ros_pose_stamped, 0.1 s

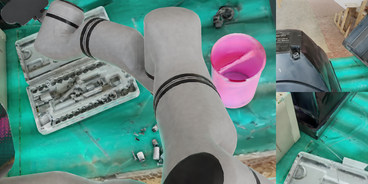R 481 30 38, 46 24 -86, 56 -82 7, 5. L 524 219 368, 81 -13 -57, -16 -99 0, 62. Camera -31 -198 850, 40 8 -91, -11 -99 -13
right_pose: {position: {x: 0.4807, y: 0.0297, z: 0.0382}, orientation: {x: -0.918, y: -0.293, z: -0.264, w: 0.046}}
right_gripper: {position: 0.0055}
left_pose: {position: {x: 0.5241, y: 0.2194, z: 0.3680}, orientation: {x: 0.884, y: -0.073, z: 0.461, w: 0.037}}
left_gripper: {position: 0.0620}

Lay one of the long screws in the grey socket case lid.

right_pose: {position: {x: 0.4806, y: 0.0286, z: 0.0393}, orientation: {x: -0.917, y: -0.297, z: -0.263, w: 0.047}}
right_gripper: {position: 0.0205}
